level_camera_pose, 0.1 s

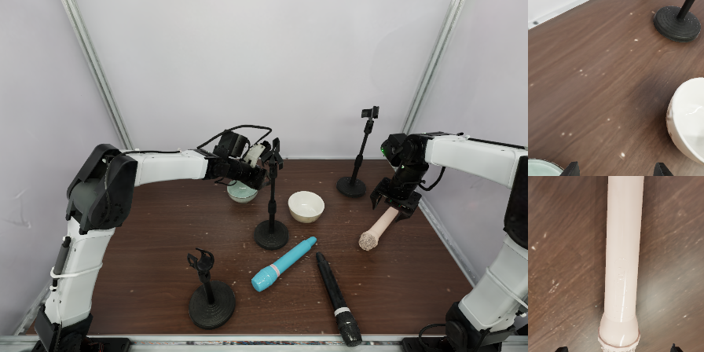R 355 534 496, 0 99 11, 74 8 -67, 63. L 3 519 633, 64 61 46, 66 -13 -74, 49. Camera 645, 0 63 78, 100 0 0
R589633374500599511574508433063 L501630408564561546566487426049

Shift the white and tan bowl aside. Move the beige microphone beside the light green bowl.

R589634374498600503572504431063 L509630406570560538558484420048
